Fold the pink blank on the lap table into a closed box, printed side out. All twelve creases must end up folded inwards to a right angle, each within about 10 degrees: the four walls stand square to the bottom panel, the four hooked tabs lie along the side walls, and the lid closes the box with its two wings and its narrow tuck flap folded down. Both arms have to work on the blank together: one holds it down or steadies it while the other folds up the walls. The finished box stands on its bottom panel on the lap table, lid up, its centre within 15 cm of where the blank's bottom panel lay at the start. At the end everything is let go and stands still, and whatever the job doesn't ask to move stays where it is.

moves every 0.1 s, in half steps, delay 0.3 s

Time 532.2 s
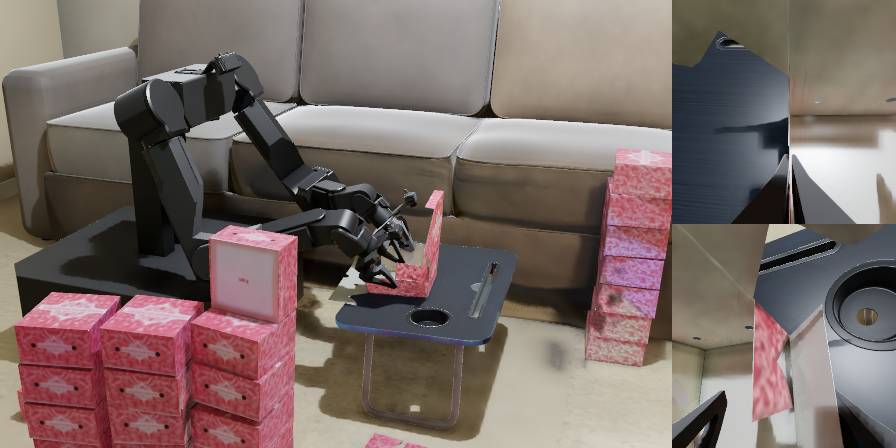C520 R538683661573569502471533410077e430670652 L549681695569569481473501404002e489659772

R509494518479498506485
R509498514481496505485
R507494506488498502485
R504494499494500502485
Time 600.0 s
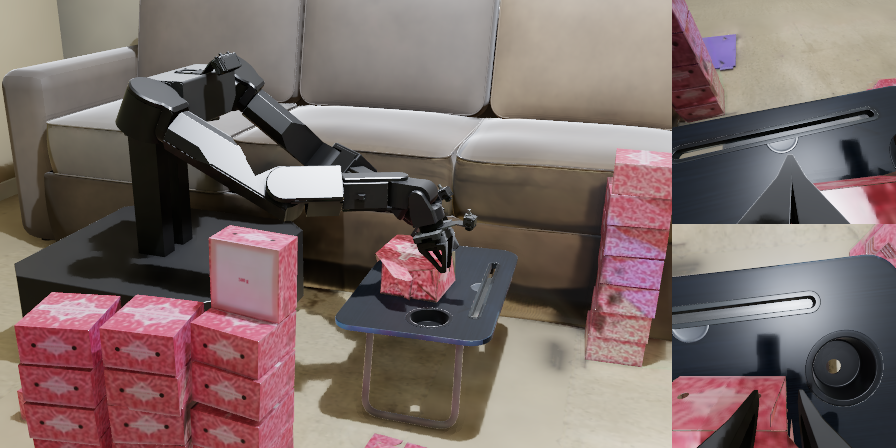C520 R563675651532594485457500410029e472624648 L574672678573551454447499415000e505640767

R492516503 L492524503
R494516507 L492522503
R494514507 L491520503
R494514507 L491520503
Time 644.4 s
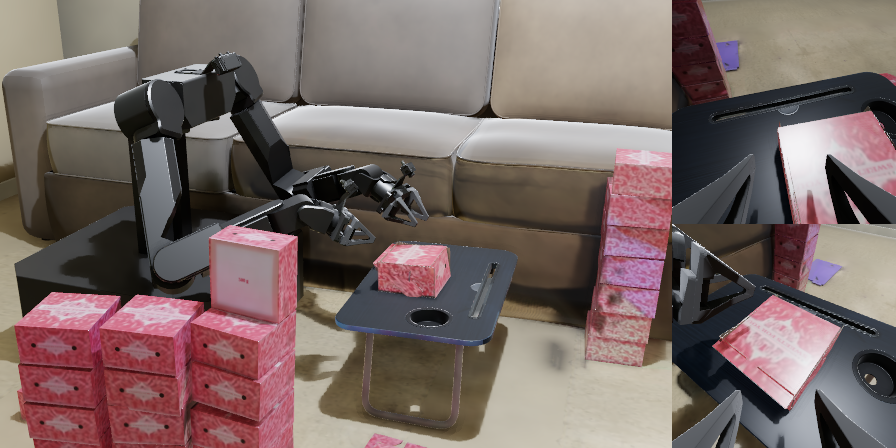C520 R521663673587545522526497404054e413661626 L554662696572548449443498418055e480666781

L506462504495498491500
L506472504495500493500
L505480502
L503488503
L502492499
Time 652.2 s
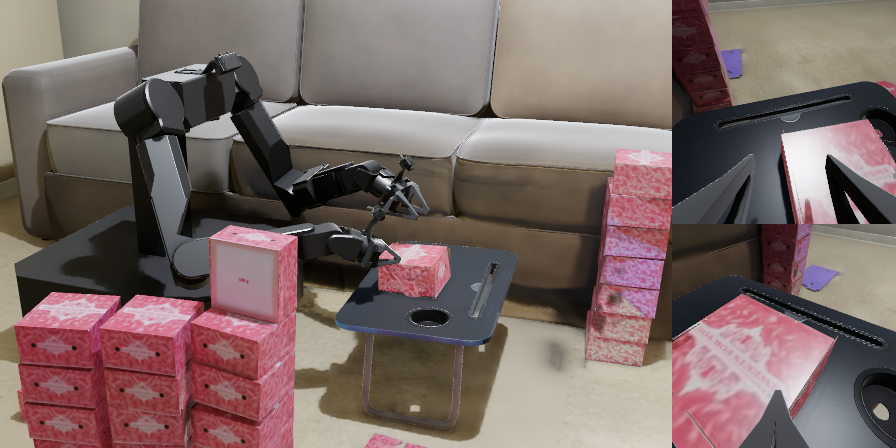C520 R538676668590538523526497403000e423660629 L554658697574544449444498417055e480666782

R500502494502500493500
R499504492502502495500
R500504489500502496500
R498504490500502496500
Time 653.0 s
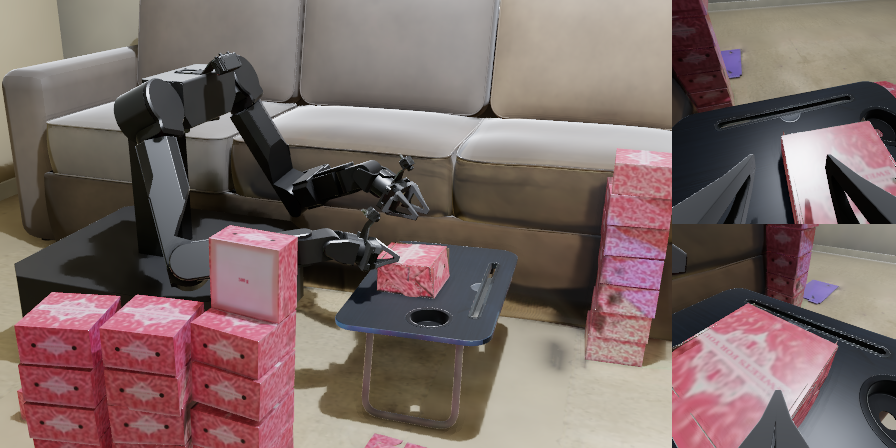C520 R538676669592530524526498404000e421661630 L554658697574544449444498417055e480666782

R500504489
R499504492
R499504492
R500504494
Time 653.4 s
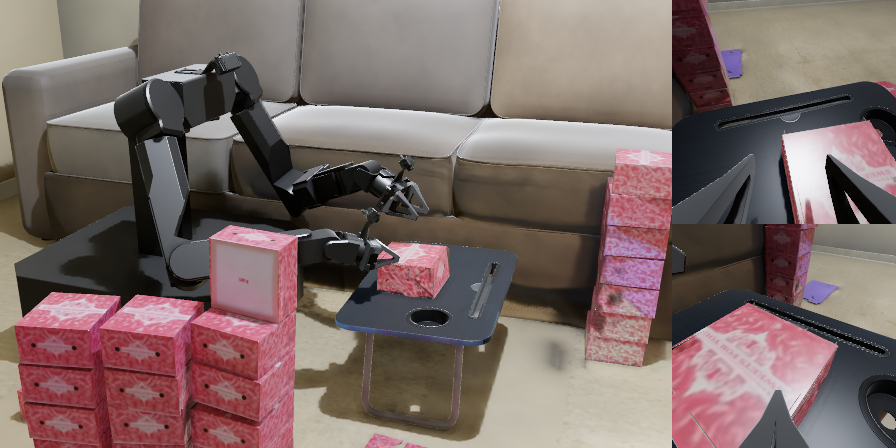C520 R538676669592530524526498404000e421662630 L554658697574544449444498417055e480666782

R500504496
R500502496
R501504497
R501504497
R501504497
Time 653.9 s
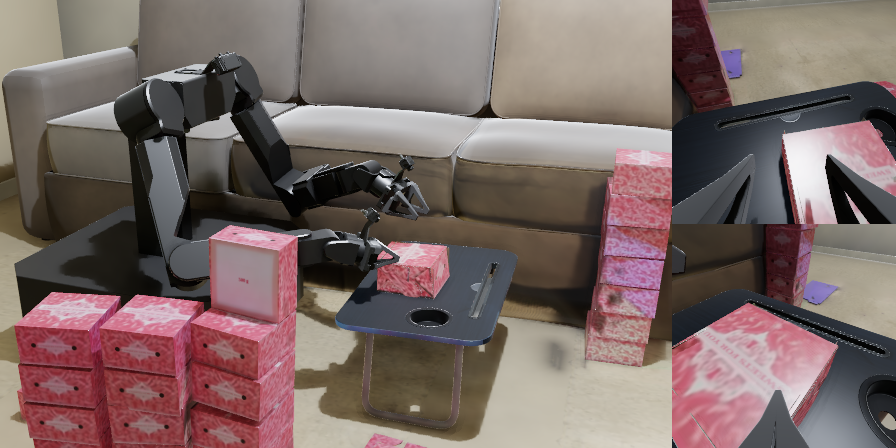C520 R538676668592530524526498404000e421662630 L554658697574544449444498417055e480666782

R500502496
R499502496
R501502497
R501502497
R499504498
R499500498
R499498498
R499494498
R499492498
R500488500
R500484500
R500480500
R501476502
R501472502
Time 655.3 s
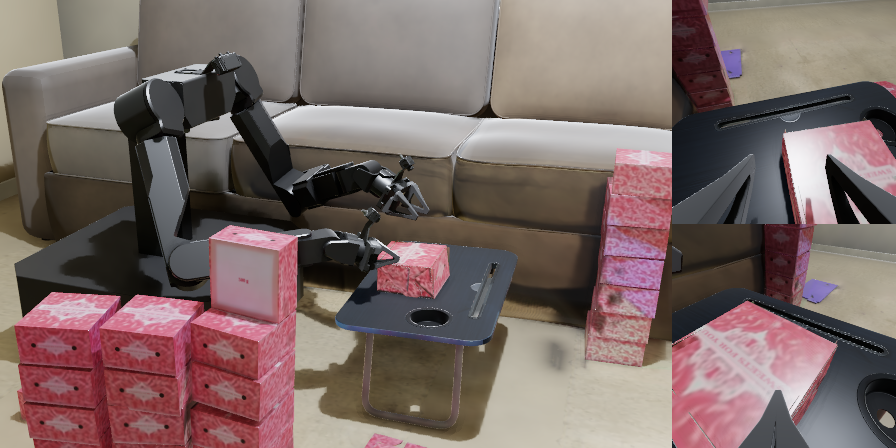C520 R538676668592531524526498403000e421662630 L554658697574544449444498417055e480666782

R501466502
R501460504
R501452504500498494500
R497438503501498491500
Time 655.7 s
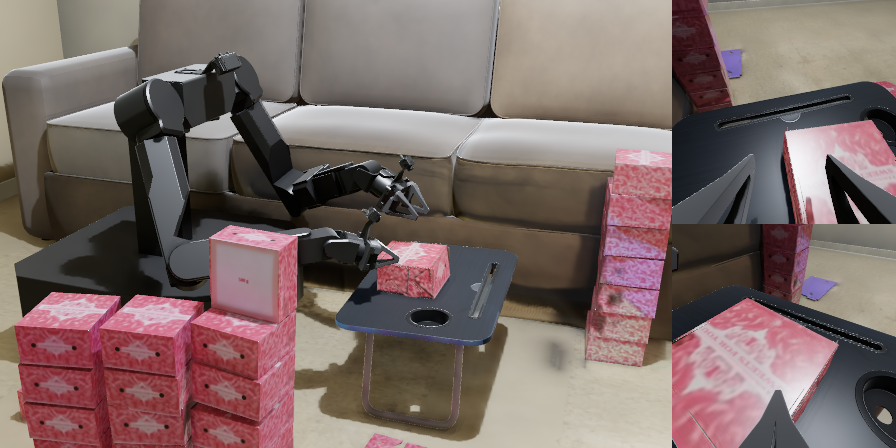C520 R538676668592533523525498403000e421662630 L554658697574544449444498417055e480666782

R492430503501496491500
R478420504500496489525
R467412504500498487525
R459420511500496487537
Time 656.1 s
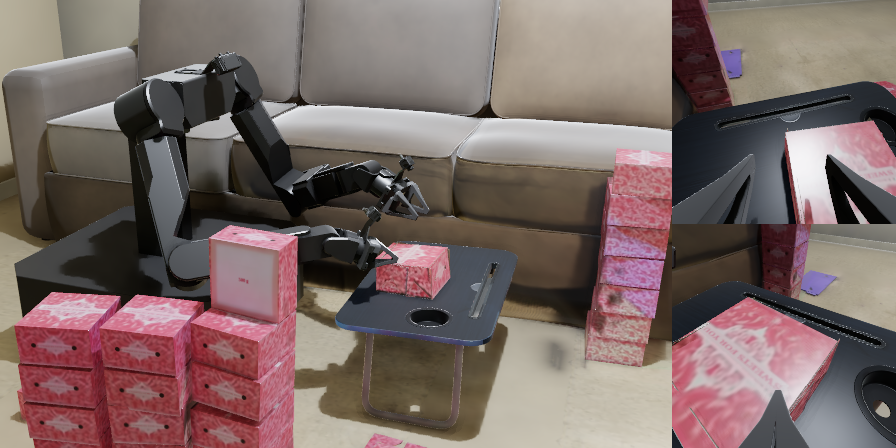C520 R536675668590536523525499403000e420661629 L554658697574544449444498417055e480666782

R461428514501494487523
R468436512501496487511
R476440509500496489500
R480444509500496489511
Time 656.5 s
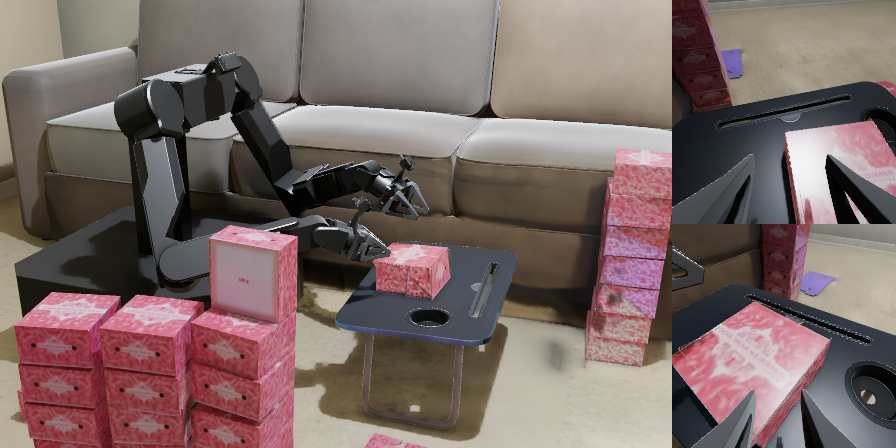C520 R530669667591536522524498403038e416661627 L554658697574544449444498417055e480666782

R483444506500496487511
R483450506500496489506
R483452506500496489500
R485452506500498489500
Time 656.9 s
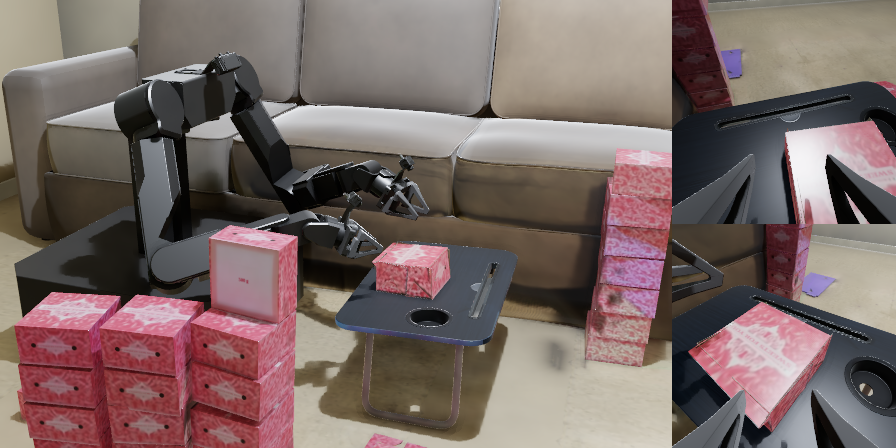C520 R525667668591535523525498403053e411662626 L554658697574544449444498417055e480666782

R488452507500498489500
R488452509500496489500
R494452507500496489500
R497454503498496490500
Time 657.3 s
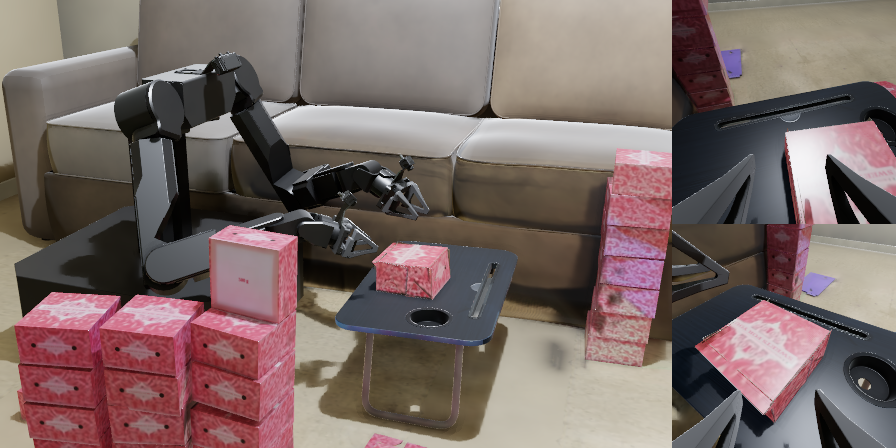C520 R522666668591536523525499403054e409662626 L554658697574544449444498417055e480666782

R498456505498496490500
R500454504500498489500e500500500
R500454506500498489500e500500500
R500454511500496487500
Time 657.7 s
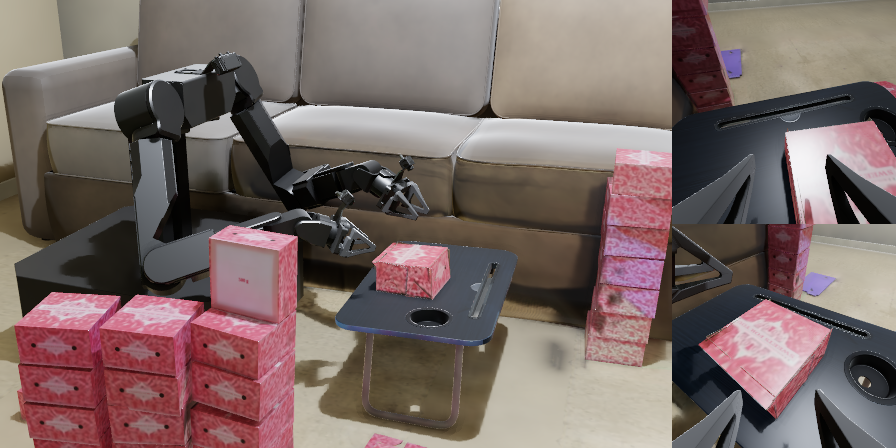C520 R522666668591536523525499403054e408662625 L554658697574544449444498417055e480666782

R500464513501496491500
R503478503
R503488501
R502490499
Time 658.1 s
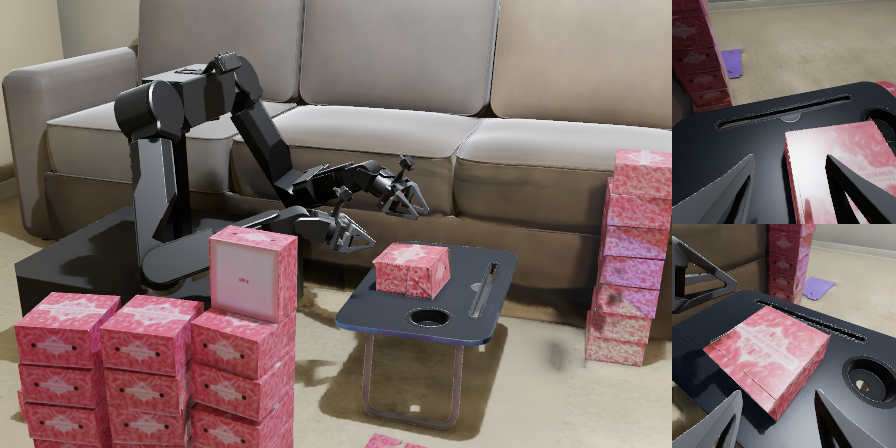C520 R521663668591534523525498403054e408662625 L554658697574544449444498417055e480666782

R502492499
R502492499
R502496499
R503496501
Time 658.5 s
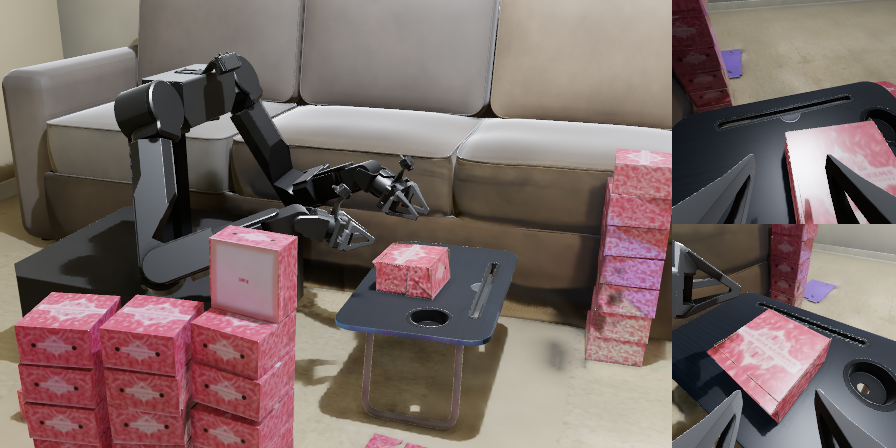C520 R521662669592533524526498403054e408662625 L554658697574544449444498417055e480666782

R503496501
hold
hold
hold
hold
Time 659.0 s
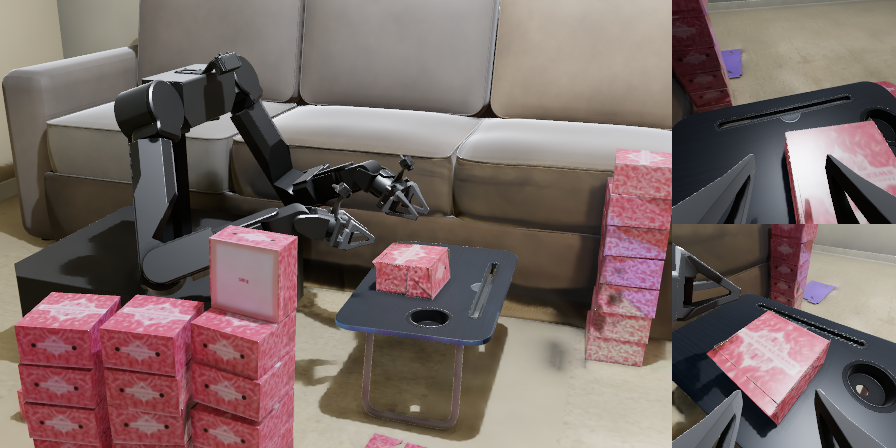C520 R521661669592532524526498403054e408662625 L554658697574544449444498417055e480666782

hold
hold
hold
hold
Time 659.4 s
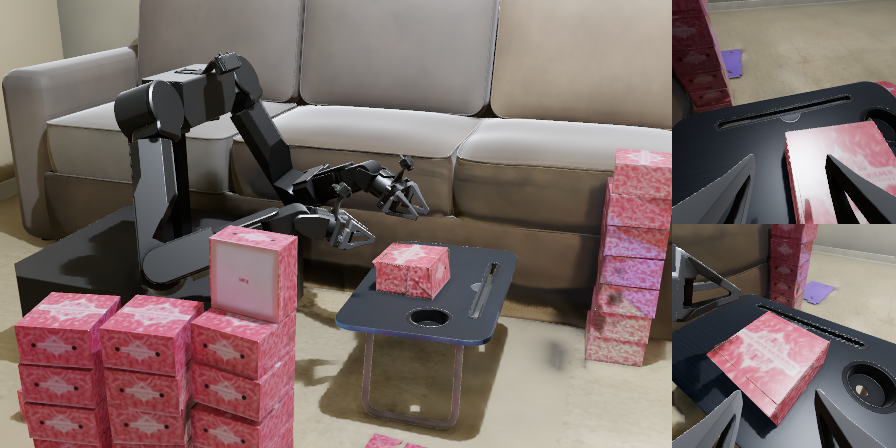C520 R521661668592532524526498403054e408662625 L554658697574544449444498417055e480666782

hold
hold
hold
hold
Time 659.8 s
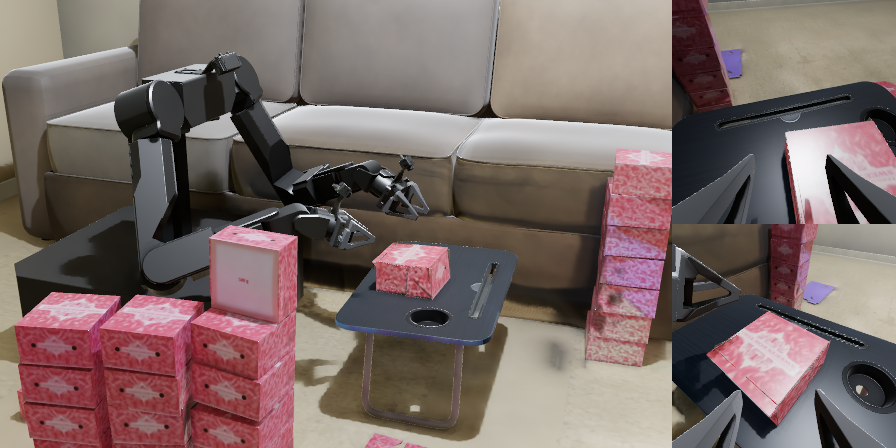C520 R521661668592532524526498403054e408662625 L554658697574544449444498417055e480666782

hold
hold
hold
hold
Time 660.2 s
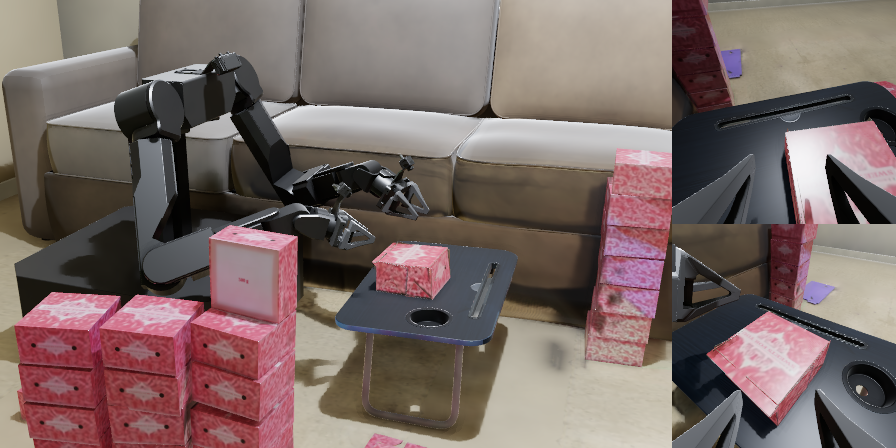C520 R521661668592532524526498403054e408662625 L554658697574544449444498417055e480666782

done
